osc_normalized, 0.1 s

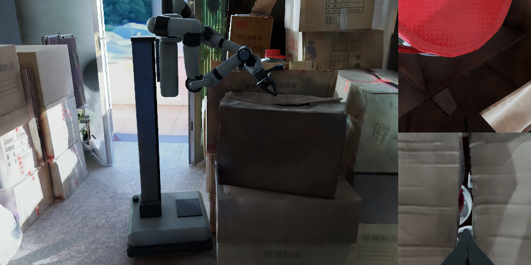R 515 -303 972, 58 -26 -77, -41 -91 1, 0. L 432 70 879, -23 -28 -93, -54 -76 36, 0. Base. Camera -57 -1870 1370, 12 93 -34, 99 -13 0

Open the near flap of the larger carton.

[0.000, 0.000, 0.000, 0.000, 0.000, 0.000, 1.00, -0.024, 0.002, 0.091, -0.027, -0.062, 0.010, 1.00, 0.000, 0.000, 0.000]
